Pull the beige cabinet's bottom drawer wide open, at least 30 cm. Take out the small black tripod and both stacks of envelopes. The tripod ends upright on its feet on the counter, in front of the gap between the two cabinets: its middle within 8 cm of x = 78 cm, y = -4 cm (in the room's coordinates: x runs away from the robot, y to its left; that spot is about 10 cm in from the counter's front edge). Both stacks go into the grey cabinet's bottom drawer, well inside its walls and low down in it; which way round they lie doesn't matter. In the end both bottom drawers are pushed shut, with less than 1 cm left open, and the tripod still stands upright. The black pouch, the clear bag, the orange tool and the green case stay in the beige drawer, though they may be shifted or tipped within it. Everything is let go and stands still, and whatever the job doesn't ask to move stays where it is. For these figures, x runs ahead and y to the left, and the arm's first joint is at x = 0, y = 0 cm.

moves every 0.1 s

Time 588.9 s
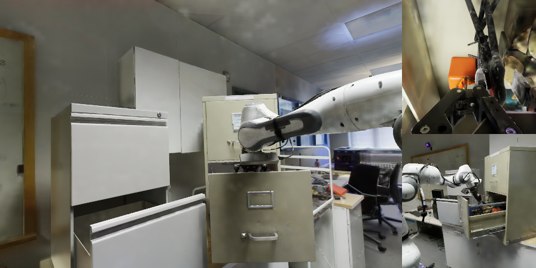C498 R550550461501592540400500503032e604499329

R502450498
R502432496
R501423495
R500421495
R499423496499497500490
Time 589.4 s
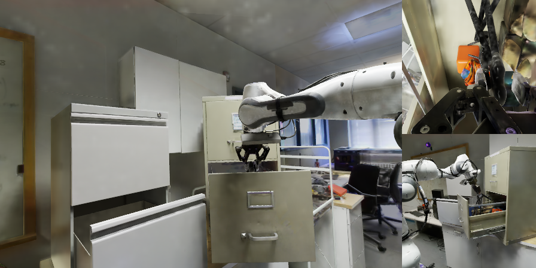C498 R553529459503591541400500507032e604499329

R496445500498496500490
R493466504498496501490
R490485507498496501490
R489494507497496501490
R490495505497496501490
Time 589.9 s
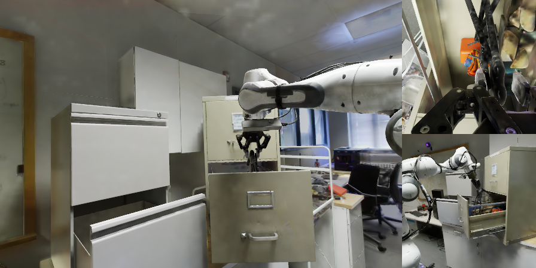C498 R554520458503591540400501506032e603499331

R491493503498496501490
R492490503499497501490
R494488502
R496489500
R498492499
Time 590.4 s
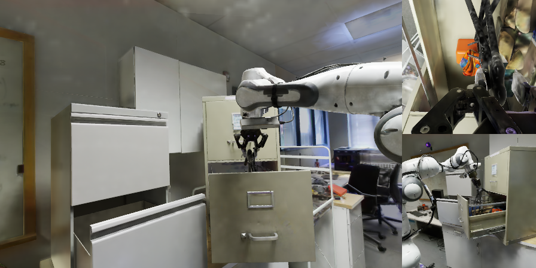C498 R552518459502592539400501503032e601500334

R500497499
hold
R501502500
R501502500
R501502500
R501502500
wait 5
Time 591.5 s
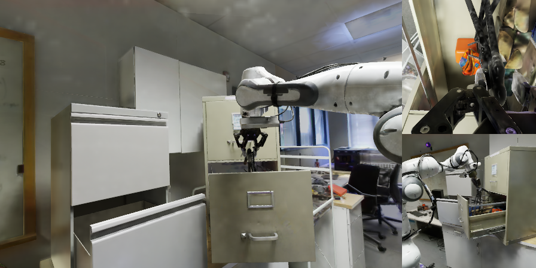C498 R552518459502592539400500503032e601500335

hold
hold
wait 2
R495477490505499504490
R489455479508498508490
R484437469511497511490
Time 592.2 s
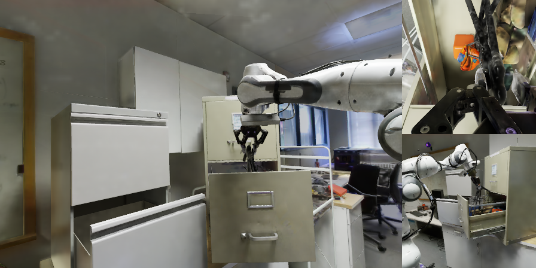C498 R551512458498590543400497502032e602500332

R480427461512497512490
R478425460513497513490
R476426463513497513490
R466432471513499515490
R457437478513501517490
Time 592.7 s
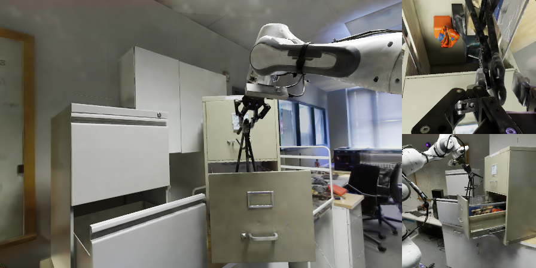C498 R544485443483580557402482496032e607498321

R449459493510504516490
R445479506507505515490
R445495516505507514490
R457501519504506511490
R459505521504507510490
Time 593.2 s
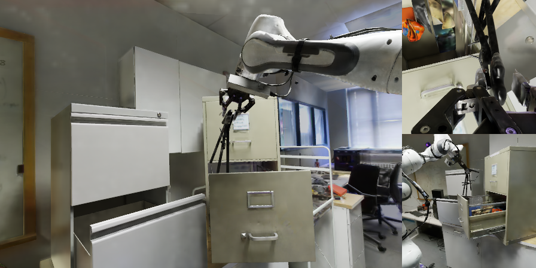C498 R526478443472571564406465498032e605498321

R459505521504508510490
R455506521504509510490
R462505517504507508490
R460505518504507509490
R460505520504508509490
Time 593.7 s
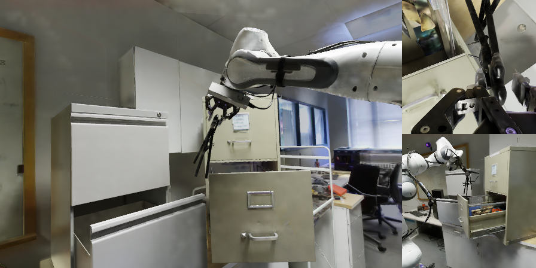C498 R513481448470566569411455504032e601499325

R456506522504509510490
R462505519504507509490
R463511520503506506490
R466516522503505503490
R465521524503505502490
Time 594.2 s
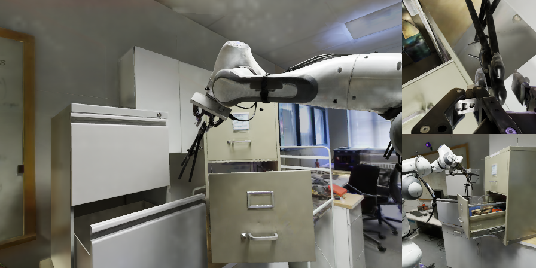C498 R500487454470562572415449509032e597500330

R470516521502504501490
R476522521501502498490
R483526521501501494490
R486531523500500491490
R488525519501500492490
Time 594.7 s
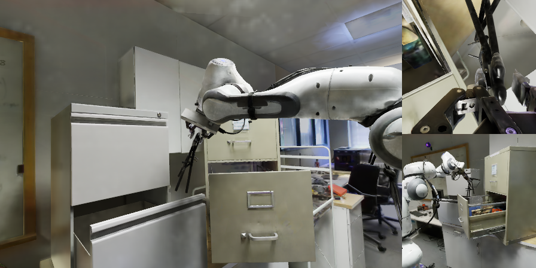C498 R494499460475565572412454510032e592502336

R489529519500499490490
R491531518500498488490
R492536519499497485490
R493529517499497487490
R493530517499498487490
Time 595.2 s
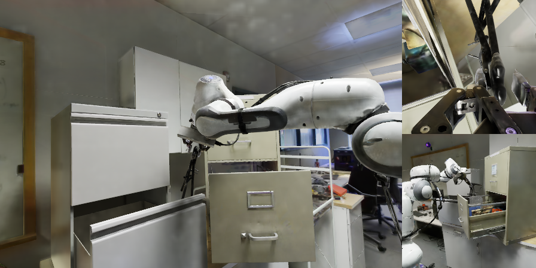C498 R492514465482569570406466509032e588504341

R493531518499498487490
R493535519498498485490
R494528517499498488490
R494530518498500489490
R495532518497502490490
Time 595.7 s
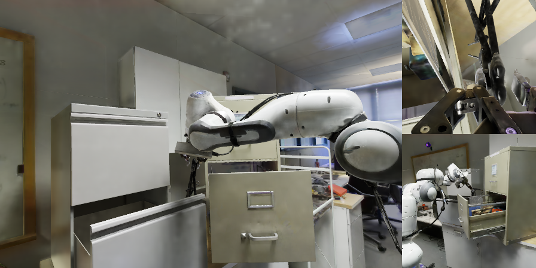C498 R490528469490574567402479508032e584507347

R496536519496503490490
R496527517497502492490
R496528517497504494490
R498531517496507495490
R499536517495509496490
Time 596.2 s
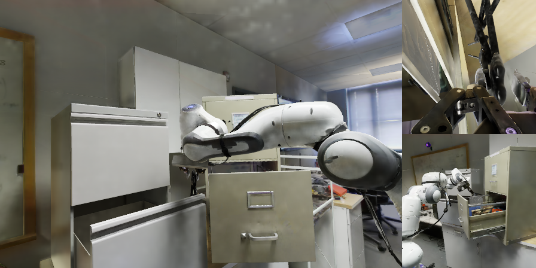C498 R489542473498579562402487513032e579512353

R498540518494512497490
R497543518494514499490
R497543518493515500490
R497543517493515500490
R497543516492515500490
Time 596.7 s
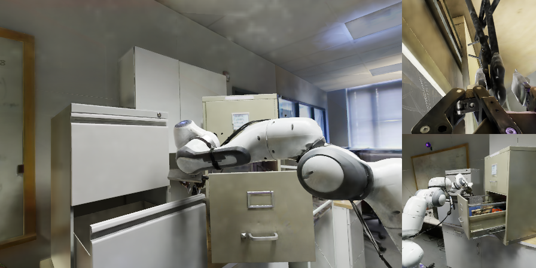C498 R490559477508584554404491528032e572519360

R496542514492515501490
R494541511491510501490
R493538509490506500490
R494531507491503500490
R495526505491501499490
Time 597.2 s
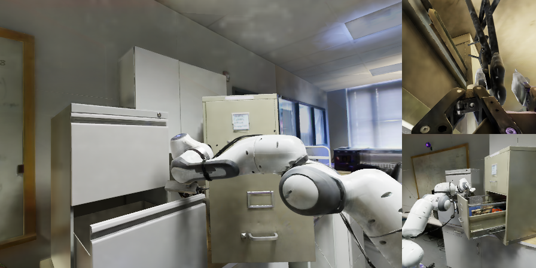C498 R489575480513589544407495538032e566529367

R496521504492499499490
R497518502493498498490
R497515502494497499490
R497510501495498499490
R498509500496498499490
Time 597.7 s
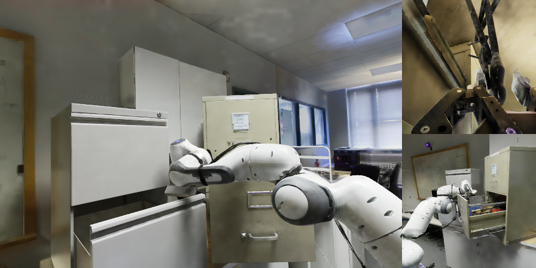C498 R489581481514591539407499536032e563535370

R499508499497499500490
R499509498497499500490
R499510498
R499510498
R499509498
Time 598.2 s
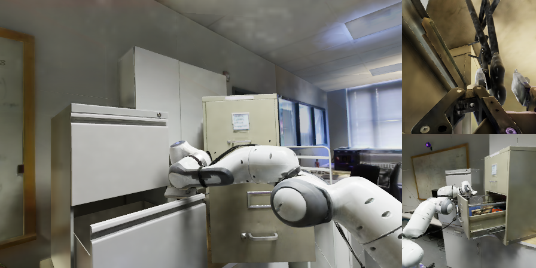C498 R489584481514591538407500536032e563537371

R499507499
R499505499
R499503499
R499503499
R499503499
R499503500
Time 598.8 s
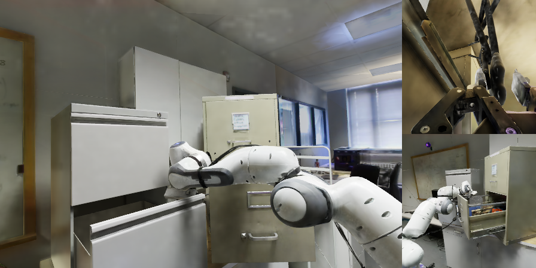C498 R488584481514592537407500536032e563537371

R500503500
R501502501
R501502500
R500502500
R500502500
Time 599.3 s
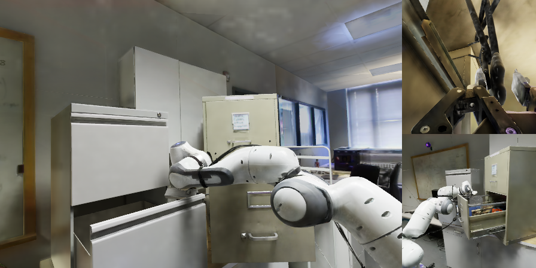C498 R488584481513592537406500535032e563537371

R500502500
R500502500
R500502500
R500502500
R500502500
R500502500
R500502499
R500502499
R500502499
R500502499
R500502499
R500502499
R500501499500500500514
R500500499
R500500499500500500522
R500499500500500500517
